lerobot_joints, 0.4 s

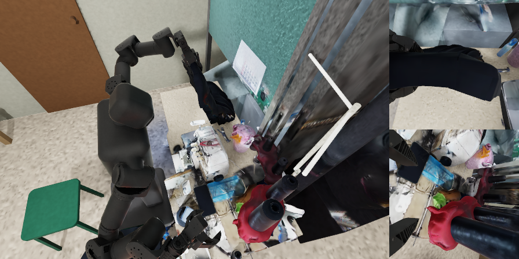R joints 36 -26 -78 -152 -27 70 71, 261 -440 193, 74 31 -59, 39 -92 1, 94. L joints -112 83 -84 -119 5 37 -88, 452 373 296, 37 -9 -93, -93 -1 -37, 34. Camera 143 -580 1079, 17 56 -81, 96 -29 0
{"right_j1.pos": 36.5, "right_j2.pos": -26.2, "right_j3.pos": -78.4, "right_j4.pos": -151.8, "right_j5.pos": -27.0, "right_j6.pos": 70.0, "right_j7.pos": 70.9, "right_grip.pos": 100, "left_j1.pos": -112.3, "left_j2.pos": 82.6, "left_j3.pos": -84.3, "left_j4.pos": -119.5, "left_j5.pos": 4.8, "left_j6.pos": 36.8, "left_j7.pos": -88.5, "left_grip.pos": 36}

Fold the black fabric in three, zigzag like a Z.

{"right_j1.pos": 36.5, "right_j2.pos": -26.2, "right_j3.pos": -78.4, "right_j4.pos": -151.8, "right_j5.pos": -27.0, "right_j6.pos": 70.0, "right_j7.pos": 70.9, "right_grip.pos": 100, "left_j1.pos": -102.6, "left_j2.pos": 72.2, "left_j3.pos": -78.3, "left_j4.pos": -104.5, "left_j5.pos": 1.6, "left_j6.pos": 31.2, "left_j7.pos": -83.9, "left_grip.pos": 0}
